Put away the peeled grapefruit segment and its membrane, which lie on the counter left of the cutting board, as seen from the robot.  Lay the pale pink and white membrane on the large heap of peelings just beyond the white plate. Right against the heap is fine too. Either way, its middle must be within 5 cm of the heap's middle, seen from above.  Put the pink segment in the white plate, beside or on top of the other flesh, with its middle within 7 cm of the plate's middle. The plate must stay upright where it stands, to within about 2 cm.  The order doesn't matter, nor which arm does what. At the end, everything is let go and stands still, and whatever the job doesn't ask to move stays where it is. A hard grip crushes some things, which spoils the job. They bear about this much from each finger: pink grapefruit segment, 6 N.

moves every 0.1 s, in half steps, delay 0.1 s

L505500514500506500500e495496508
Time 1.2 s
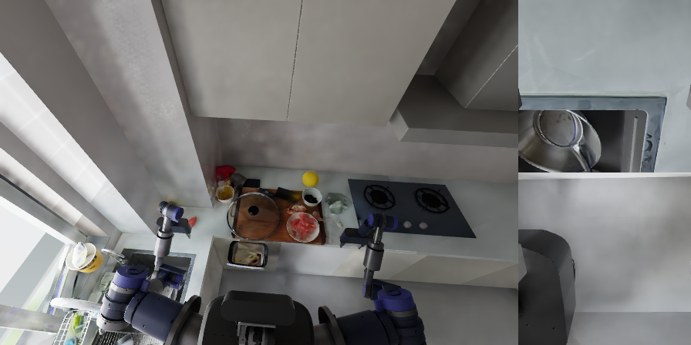C550 R626801362501600500600499492089e631786305 L389803378500600500600500493090e379788323

R502498504 L514502549502526502500e484482529
R502498504 L526506586504546502500e468466552
L530510610502558502500e455452567
L525514618500560502500e448440574
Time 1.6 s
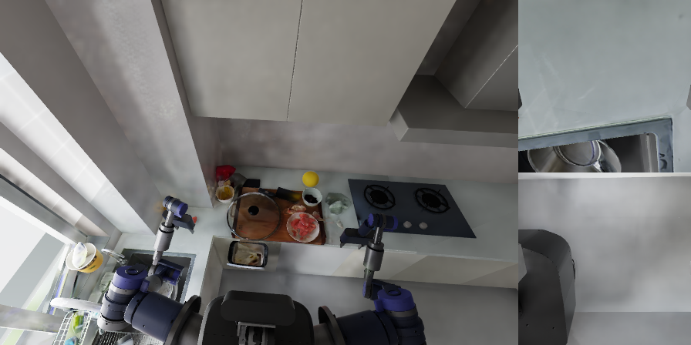C550 R626801361501600500600499492089e631786305 L393804391500600502595501469090e374784329

L512518609498554502500e449434570
L497520594498544500500e452438559
L489518573498532500500e461448543
L489510543498518500500e476466526
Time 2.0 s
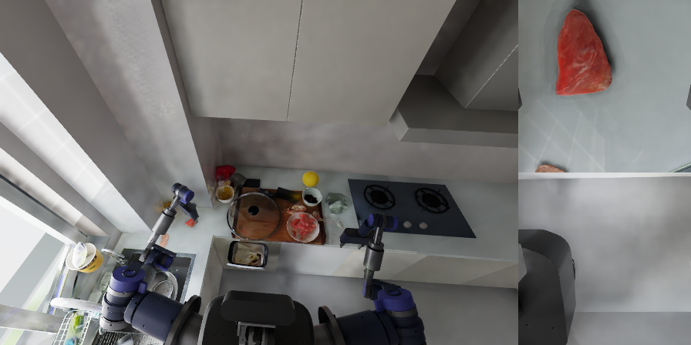C550 R626801361501600500600499492089e631786305 L396809412500600501577500436090e364772342

L495502516e491486511
hold
hold
hold
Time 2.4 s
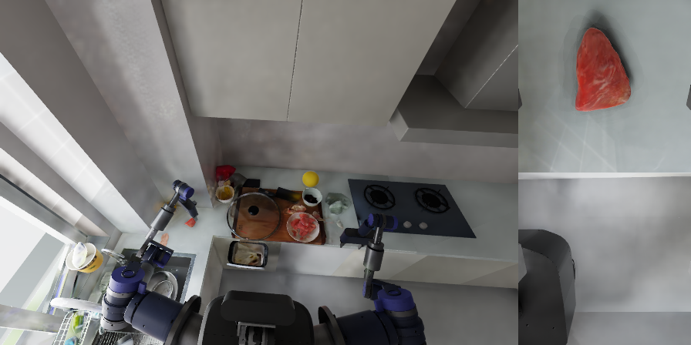C550 R626801361501600500600499492089e631786305 L395810416501600500573500432090e361769344

hold
L489538491500504500500e489512481
L472604470500514500500e466534441
L465618459498516502500e461536433
L480562474498508502500e479518464
L494516494
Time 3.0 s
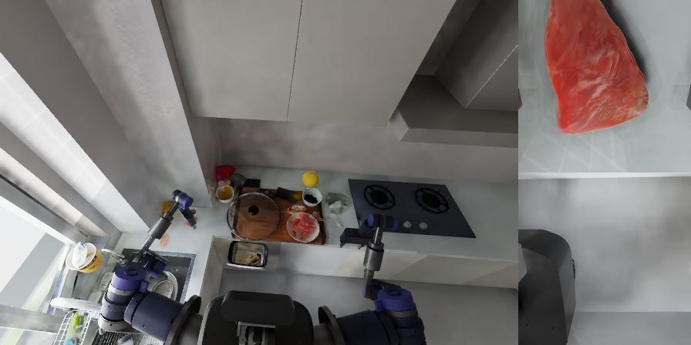C550 R626801361501600500600499492089e631786305 L390826410501600500567499426090e356774336

hold
hold
hold
L500504500500500500476
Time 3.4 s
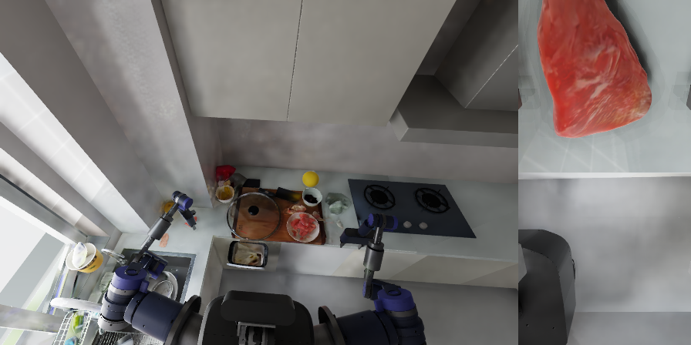C550 R626801361501600500600499492089e631786305 L390827410501600500567499426090e356774335

L500508498500500500476
L500504498500500500479
L500502500500500500486
L498500500500500500495
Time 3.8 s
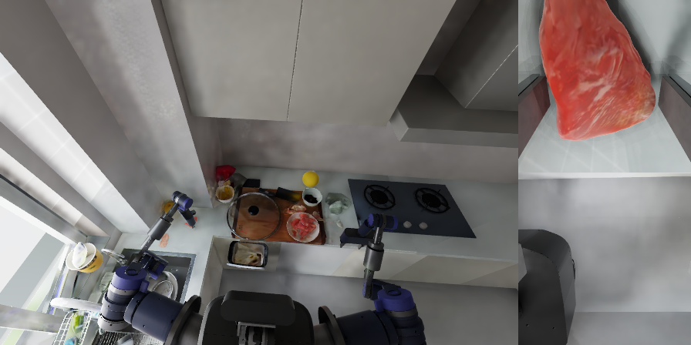C550 R626801361501600500600499492089e631786305 L390827411501600500567500426058e356774335

hold
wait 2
L500488500
L500476500
L500472500
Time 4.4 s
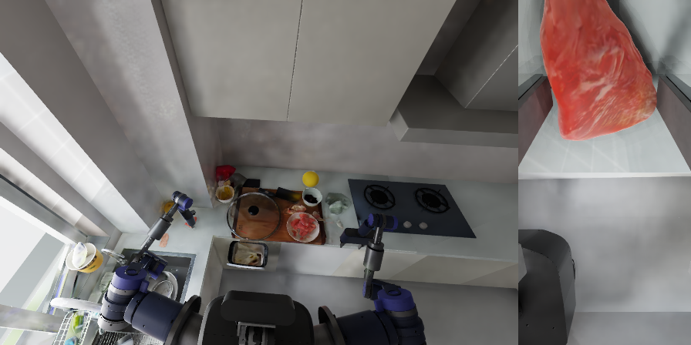C550 R626801361501600500600499492089e631786305 L390827410500600500567500425056e356774335

L500470502
L500470502
L500470500
L500476500
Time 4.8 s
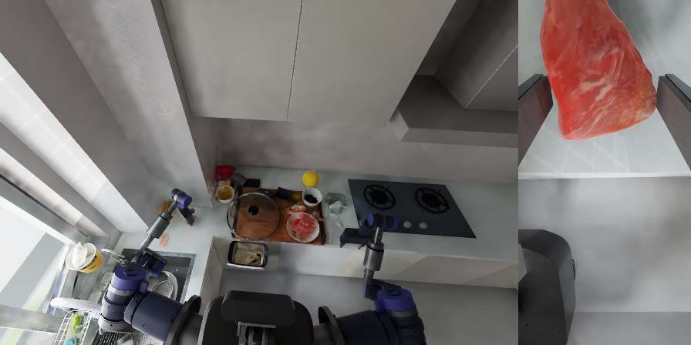C550 R626801361501600500600499492089e631786305 L390821410500600500567500425056e356772337

L500476502
L500474502
L500472500
L500470500
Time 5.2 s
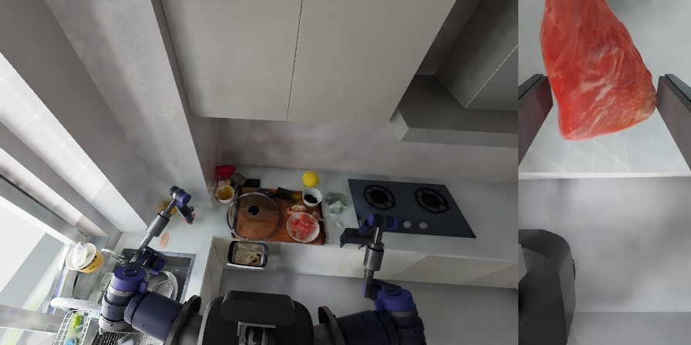C550 R626801361501600500600499492089e631786305 L390816410500600500567500425056e356771339

L500470502
L500470502
L500476500
L500476500
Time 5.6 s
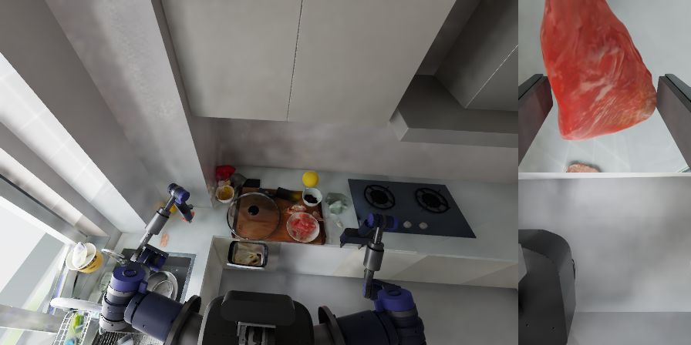C550 R626801361501600500600499492089e631786305 L390810410500600500567500425056e356769341

L500472500
L502470502
L500470502
L500470500
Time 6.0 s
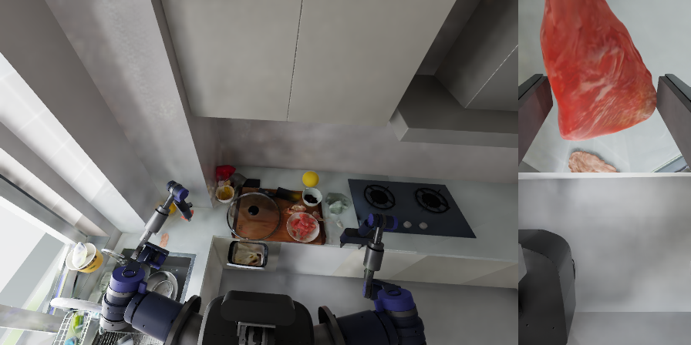C550 R626801361501600500600499492089e631786305 L390804410500600500567500425056e356768343

L500470500
L500476502
L500488502
hold
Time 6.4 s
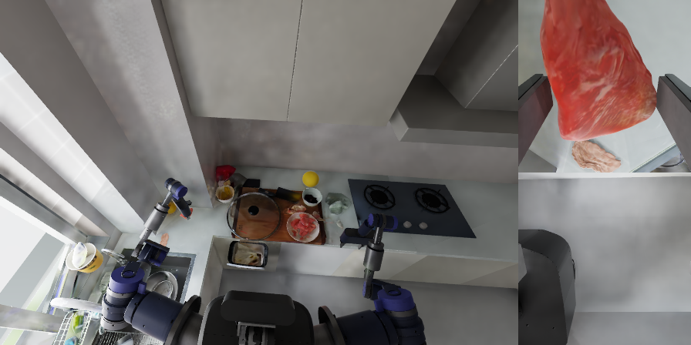C550 R626801361501600500600499492089e631786305 L390799410500600500567500425056e357766345

hold
hold
L514500503e506498504
L555504512500504496500e523496514
L609508524503508490500e544492527
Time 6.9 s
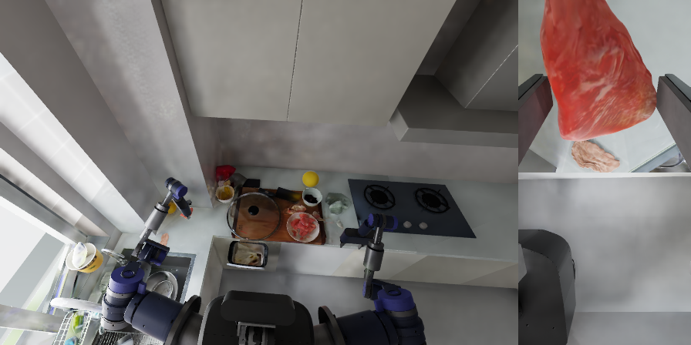C550 R626801361501600500600499492089e631786305 L392799411501600500567500425056e359765346

L662508530503510486500e567486539
L707504525503512484500e587476548
L741496518503514484500e604466554
L764488503505514484500e620454555
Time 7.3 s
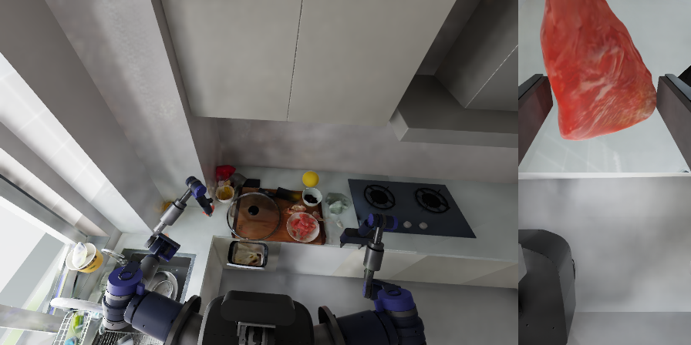C550 R626801361501600500600499492089e631786305 L422801416509600501562495422056e370763353

L778478486505514484500e631442552
L779472468505512484500e637428544
L768466455507508486500e638418534
L751462446509506489500e639410522
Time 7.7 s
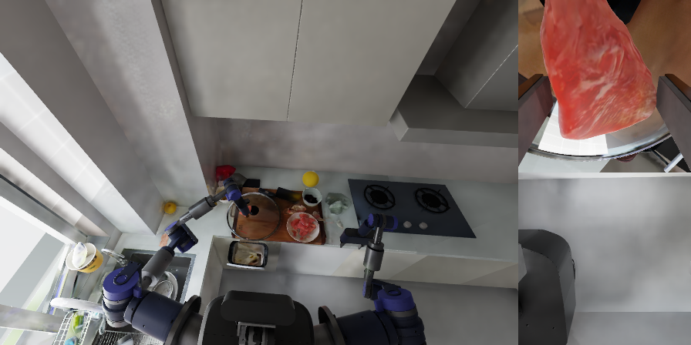C550 R626801361501600500600499492089e631786305 L486797412522597503554490416056e400749364

L727460442511504491500e634406510
L700462446513500493500e627406497
L672464452515498493500e613410486
L645464460517496491500e598418479
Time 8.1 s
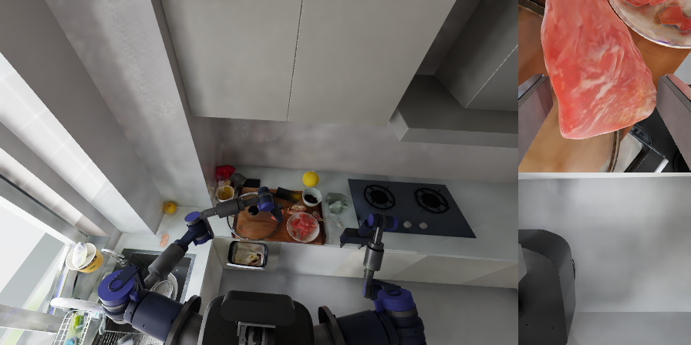C550 R626801361501600500600499492089e631786305 L532790401529595510553493416056e427730366

L618466473515496493500e582428476
L594470481512496495500e568440473
L567474487510496495500e548458477
L537484493506498496500e525476488
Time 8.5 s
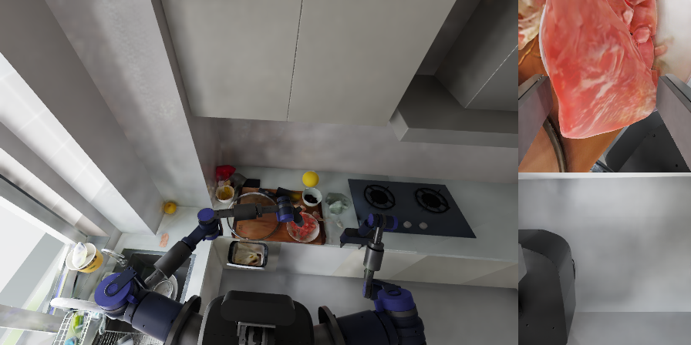C550 R626801361501600500600499492089e631786305 L555784395533592520556498417056e443717361

L514494497e508490497
hold
hold
hold
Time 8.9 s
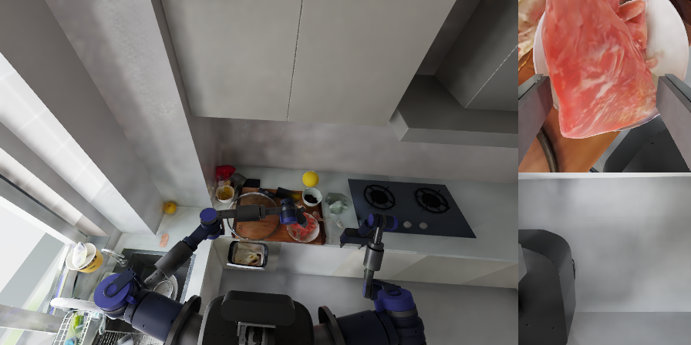C550 R626801361501600500600499492089e631786305 L558783395534592522556499417056e447716359

hold
L510558503e511530487
L522664502e531584454
L519688491500502500500e534594444
L507600486e516550469
L502522494
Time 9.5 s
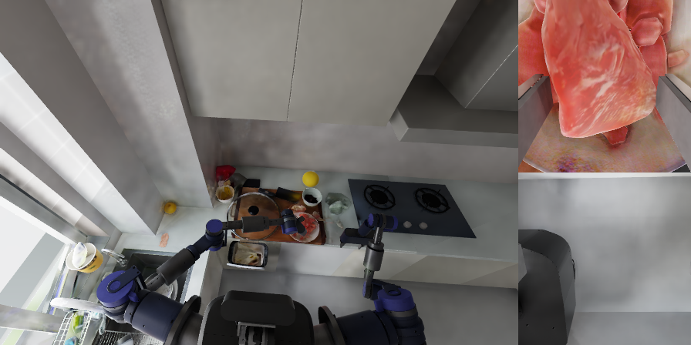C550 R626801361501600500600499492089e631786305 L561809394534591522556499417056e451727353

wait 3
L500504500
L500510500
L500508500500502500516
L500502500500502500516
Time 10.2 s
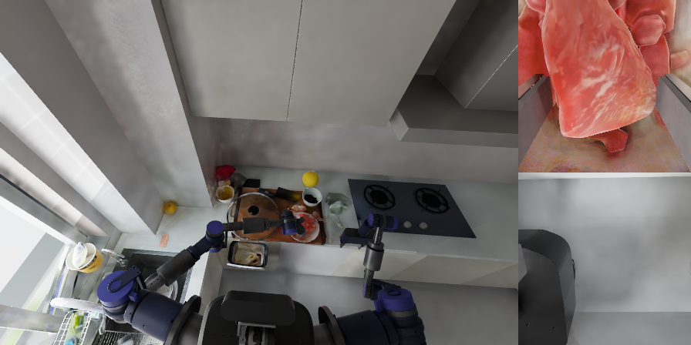C550 R626801361501600500600499492089e631786305 L562810394535591522556499417061e451728352

L500500500500500500505
hold
hold
hold
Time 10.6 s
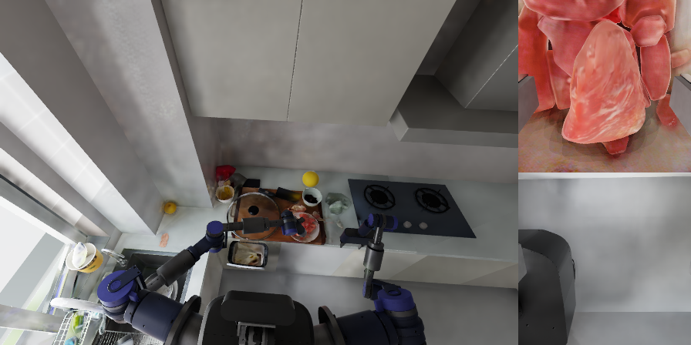C550 R626801361501600500600499492089e631786305 L562811395535591522555499417071e451728352

L498488498
L496476498
L494474496
L494478500e493474516
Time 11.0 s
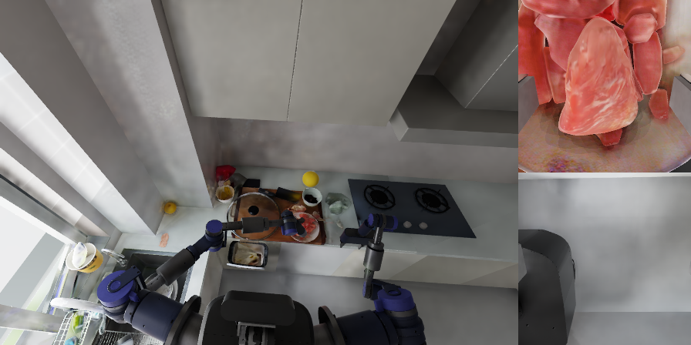C550 R626801361501600500600499492089e631786305 L561809393535591522555499417071e450727353

L494478500e493472516
L494472500
L494472498
L494472498
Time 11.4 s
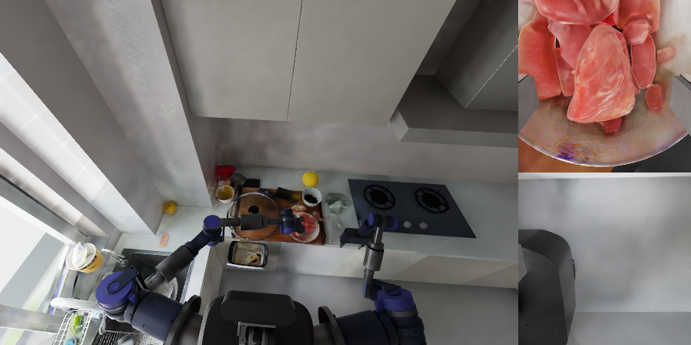C550 R626801361501600500600499492089e631786305 L560803393534591522555499417071e448723356

L496480500
L498492502
hold
hold
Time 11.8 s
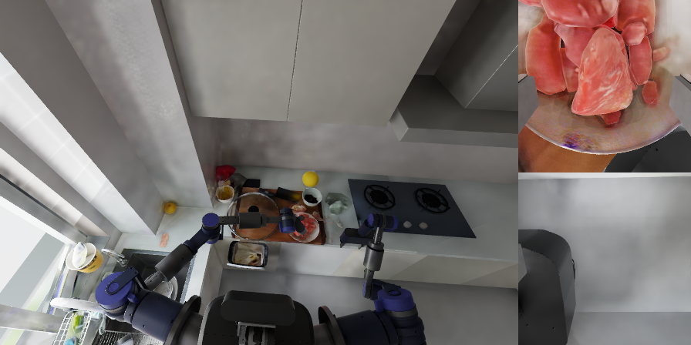C550 R626801361501600500600499492089e631786305 L560800393534591522555499417071e447721358

hold
L498500498e500502500
L494500494498502502500e496508502
L491500487496506502500e490516501
L485498481496506502500e482526505
L479494480496508500500e475534506
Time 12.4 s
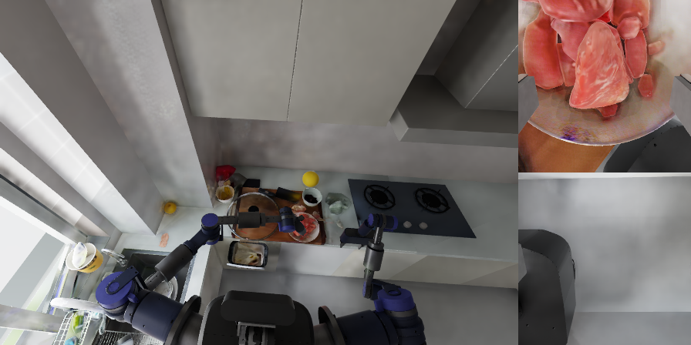C550 R626801361501600500600499492089e631786305 L558799391534592520553498415071e445724358

L473492484496510500500e467542508
L465488491496510500500e464550505
L456482501496508498500e460556503
L443478514498506498500e454564501
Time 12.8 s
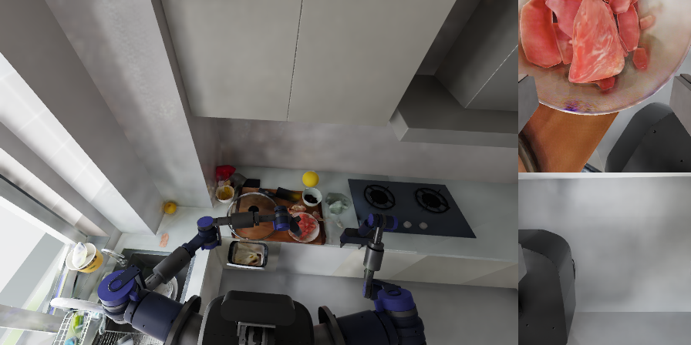C550 R626801361501600500600499492089e631786305 L552796388536592515547496412071e439733359

L430474529e450568496
L413474544500498496500e444572492
L391478560500494496500e437578487
L364484574500488498500e435578479
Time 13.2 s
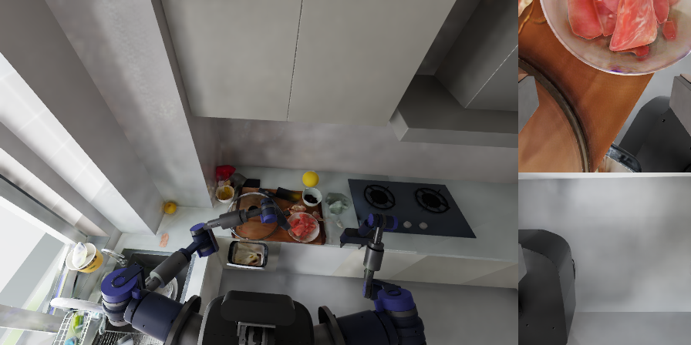C550 R626801361501600500600499492089e631786305 L536790395538591515545495411071e428747358

L340492581502482500500e434578473
L312502583502476502500e432578467
L286516577500472506500e431576461
L263528565495466508500e431572457
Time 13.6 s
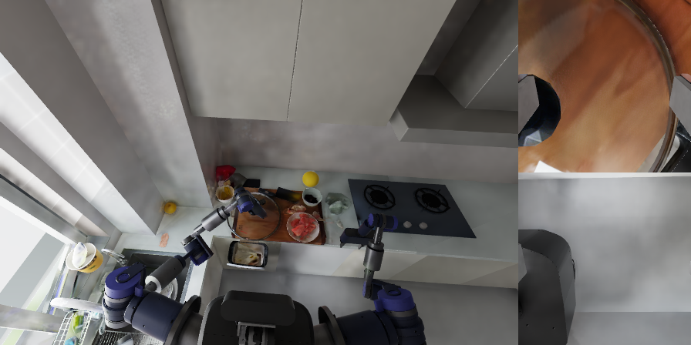C550 R626801361501600500600499492089e631786305 L500789412535591521557497418071e414763352

L244536546493462510500e433566451
L230544522491460513500e434562447
L226550494489458515500e436556445
L230550464485458515500e438552441
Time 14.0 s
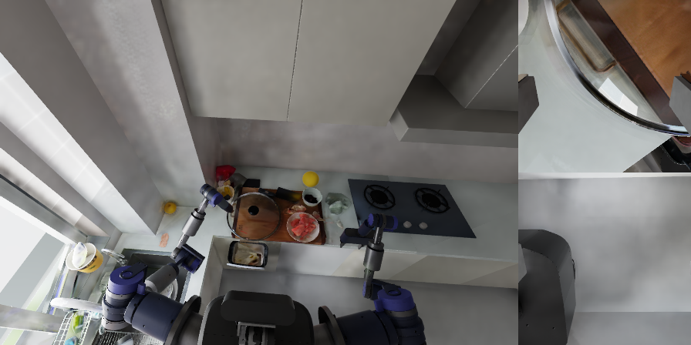C550 R626801361501600500600499492089e631786305 L446796421521595524577500436071e400776342

L240548437483458515500e442546442
L259542416483458513500e448540442
L285538402481460513500e452534444
L313530394481464511500e457528451
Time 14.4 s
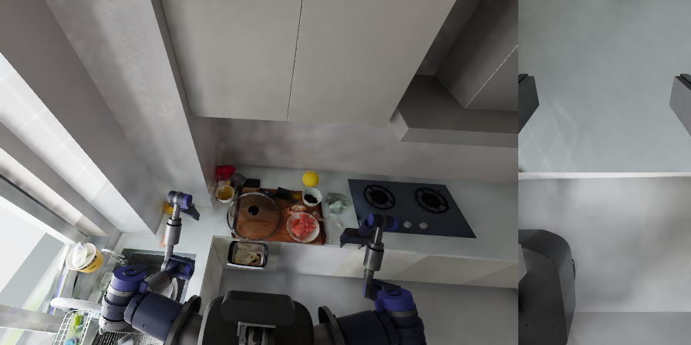C550 R626801361501600500600499492089e631786305 L394805407504599516592502462071e389785330

L343522394483468509500e463522455
L373516402485472507500e469518460
L402510417490476505500e476514468
L432506437492482503500e484508477
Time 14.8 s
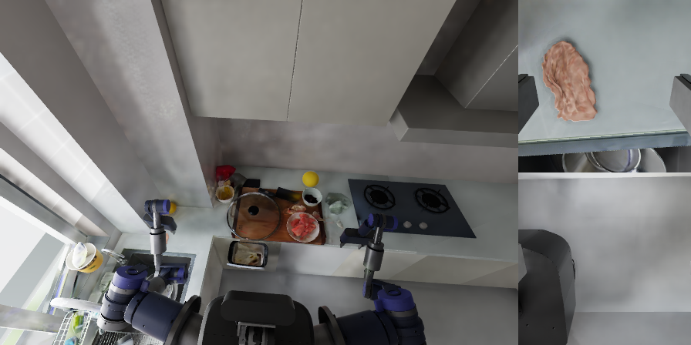C550 R626801361501600500600499492089e631786305 L363810387496600505598505482071e382789322

L463502463494490502500e489504487
L485500487e494502496
L496500498
hold
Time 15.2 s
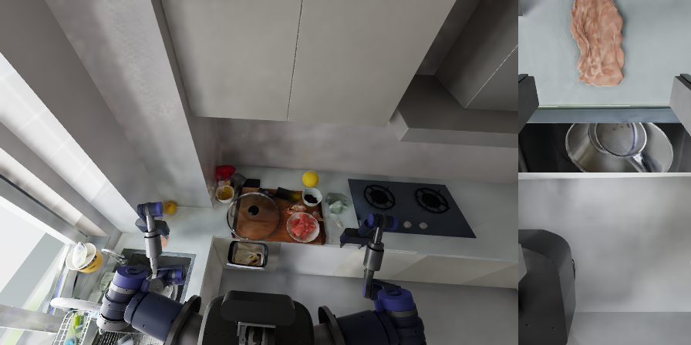C550 R626801361501600500600499492089e631786305 L356810380495600501599505488071e380791319

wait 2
L496532498e502510476
L487594491e503526432
L485608483e504528422
L493558485e503514458
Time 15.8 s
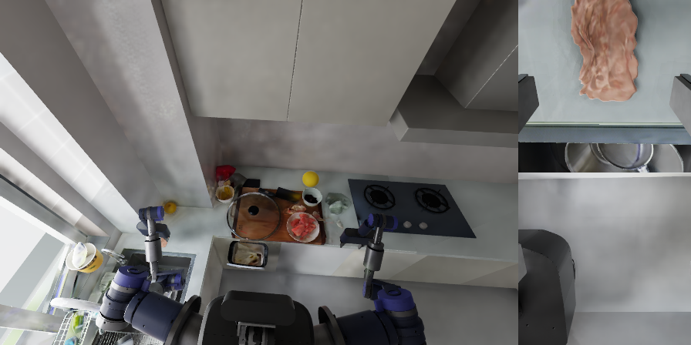C550 R626801361501600500600499492089e631786305 L354819380494600502599506489071e380793314

L498512496
hold
hold
hold
L506508504500500500490
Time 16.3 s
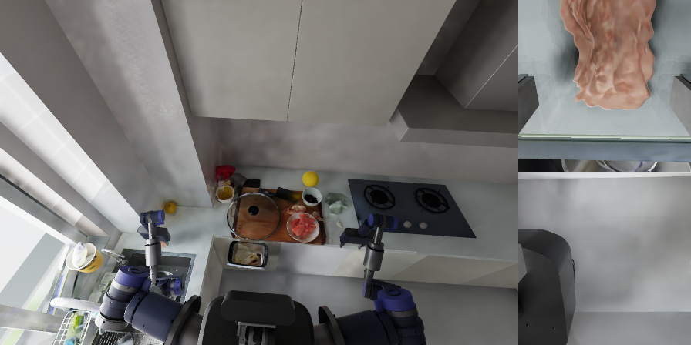C550 R626801361501600500600499492089e631786305 L353826378494600501599506489071e380795308

L509514509500502500490
L506512504500502500490
L502510500500500500493
L500508500500500500492
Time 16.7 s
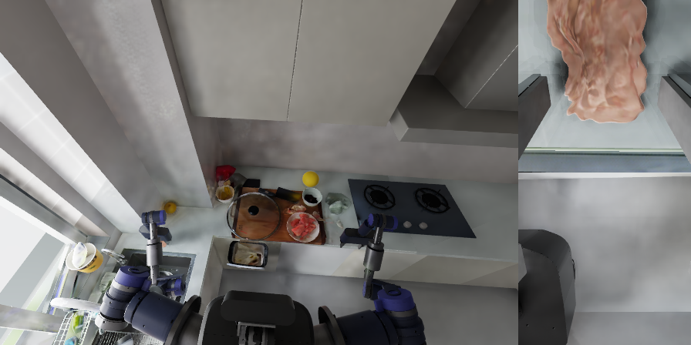C550 R626801361501600500600499492089e631786305 L354828379495600501599506488057e380795308

L500506500500500500493
L500504500
L500504500
L500504498500498502490
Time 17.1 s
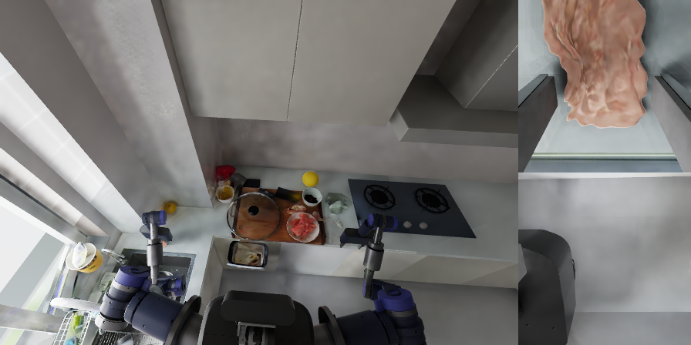C550 R626801361501600500600499492089e631786305 L355828379495600502599505487051e381795308

L500500500500498502490
L500500496500498502495
L500496496
hold
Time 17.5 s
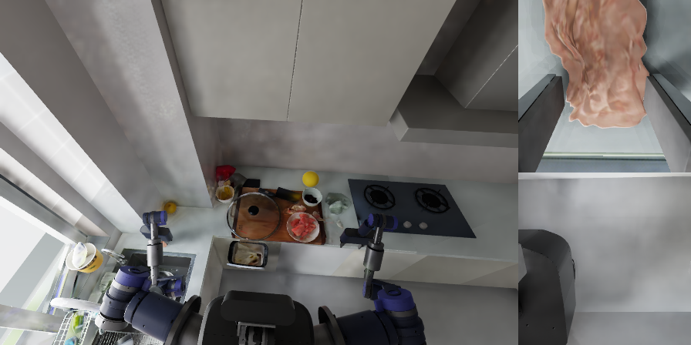C550 R626801362501600500600499492089e631786305 L355828379494600502599506487043e380795308

hold
L500488500
L500476500
L502472500
L500472502
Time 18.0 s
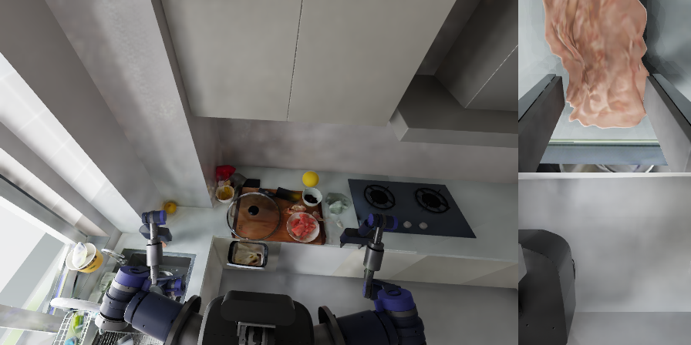C550 R626801361501600500600499492089e631786305 L355826378494600501599506488043e380794308

L500470502
L500470502
L500472502
L500476500
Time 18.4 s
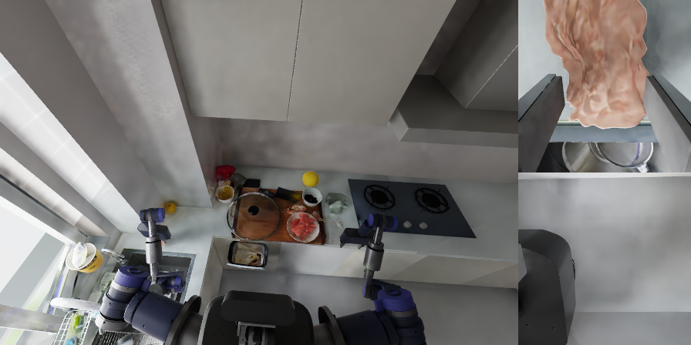C550 R626801361501600500600499492089e631786305 L355820378494600501599506488043e380793312

L500488500
hold
hold
hold
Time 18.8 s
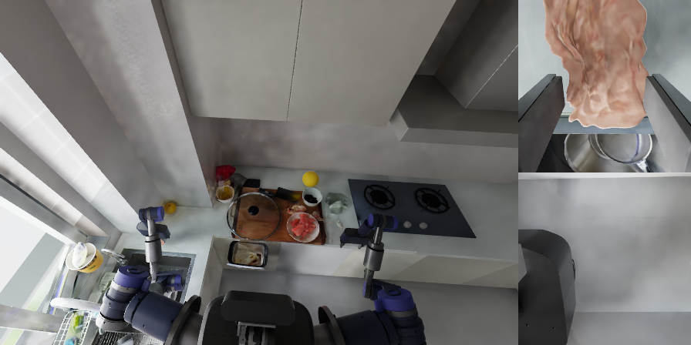C550 R626801361501600500600499492089e631786305 L355818378494600501599506488043e380793314

L505498508502502500500e502498504
L526494530504506498500e503496512
L554486558508514497500e506490525
L582476584514522495500e511486537
L611468602519528493500e515480545
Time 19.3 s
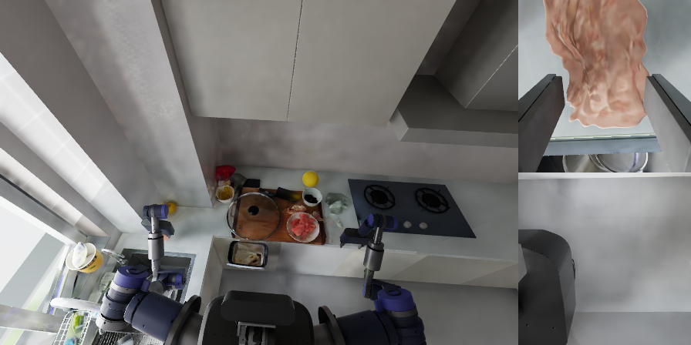C550 R626801361501600500600499492089e631786305 L363815387496600506598505481043e381791317

L638458612519532493500e518474555
L664448612521536491500e521468564
L687440606521538489500e523462568
L704438589519540489500e525456570
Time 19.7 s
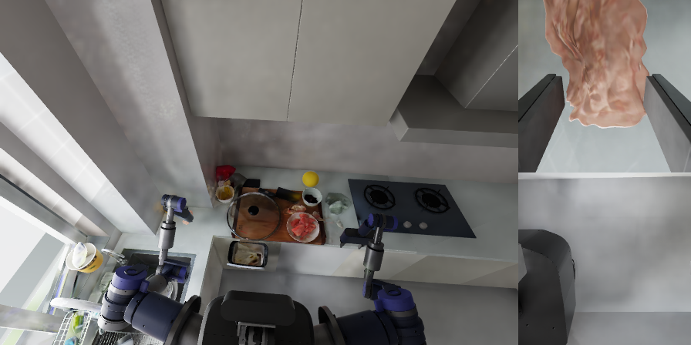C550 R626801361501600500600499492089e631786305 L394806410505598520591504458043e384786329

L717436570517542491500e529450572
L719440548515540493500e531444572
L715446524513538493500e531440570
L704456503508536495500e531436566
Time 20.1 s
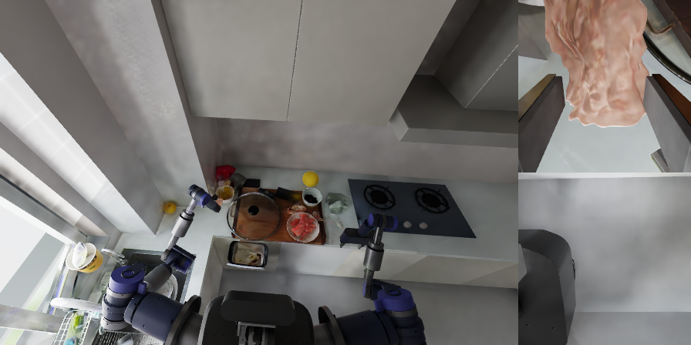C550 R626801361501600500600499492089e631786305 L440794423519594528575504434043e390775344

L688468486504532496500e533432565
L666480472500528500500e534430559
L643492464498524502500e532430552
L619502465498520504500e529432546
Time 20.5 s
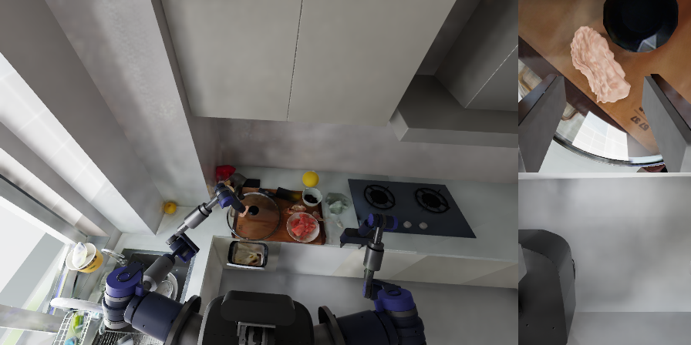C550 R626801361501600500600499492089e631786305 L478789418527593524558504419041e396762357

L597510465496514506500e527436540
L500500500500500500500
L500500500500500500500
L512506495
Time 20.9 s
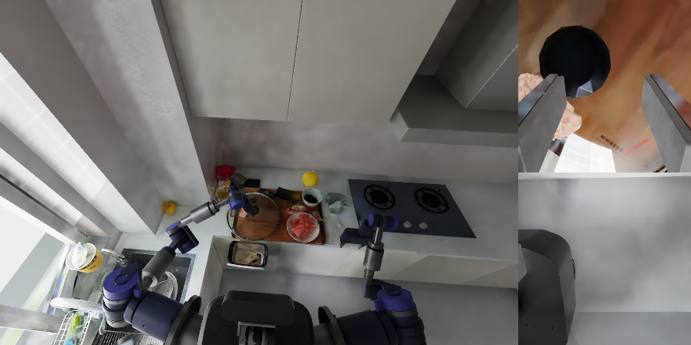C550 R626801361501600500600499492089e631786305 L490789414527594521553504415041e399752363

L517504489
hold
Le506506494
Le506506494
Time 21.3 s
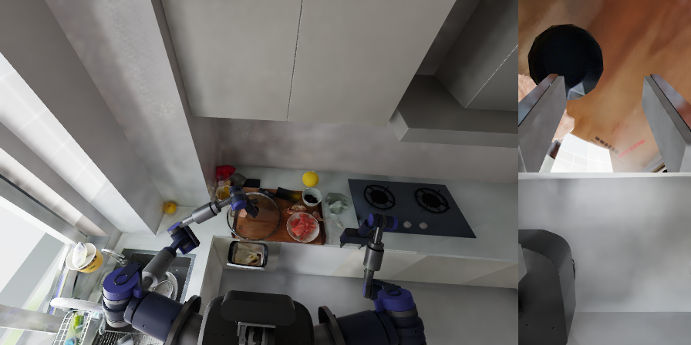C550 R626801361501600500600499492089e631786305 L492790413527594520552503415041e400752363

hold
hold
hold
L490504505496488502519
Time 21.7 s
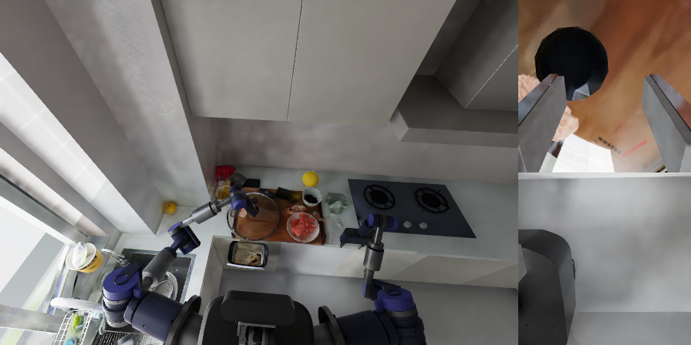C550 R626801362501600500600499492089e631786305 L492789414527594520552503415041e401752363

L479510511492476505519
L479510509492478505505
L479508509492478503500
L477508510492474503500
